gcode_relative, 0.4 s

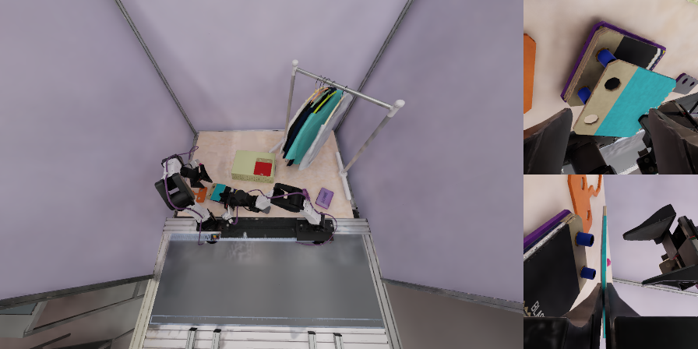R 162 261 83, 10 96 -24, 7 24 97, 4. L 235 358 108, 15 -49 -86, 27 -82 51, 69. Camera -164 -15 962, 47 3 -88, 1 -100 -3

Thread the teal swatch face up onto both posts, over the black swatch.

T1 G91 G1 X5.2 Y-0.1 Z-1.9 A0.3 B-0.1 C-0.6 S0.0
T2 G91 G1 X0.0 Y0.0 Z0.0 A0.0 B0.0 C0.0 S70.2
